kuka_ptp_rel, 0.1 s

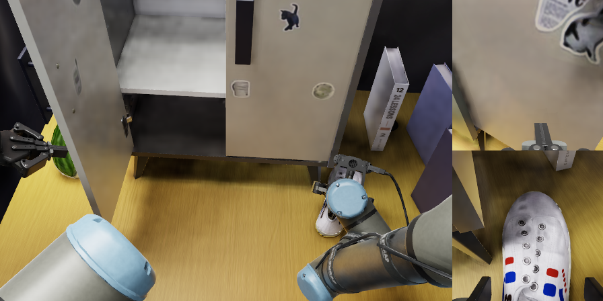R joints -51 -102 -144 0 59 50, 508 -303 62, 60 -21 -77, -32 -95 0, 87. L joints -34 -65 -117 -126 41 136, 380 321 348, 38 -78 -50, -90 -44 0, 0. Camera -198 -33 1039, 65 3 -76, 4 -100 0

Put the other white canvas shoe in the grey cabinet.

R: PTP_REL {A1 -0.32, A2 -1.76, A3 0.14, A4 1.74, A5 0.13, A6 -0.33}
R: GRIP(87.6)
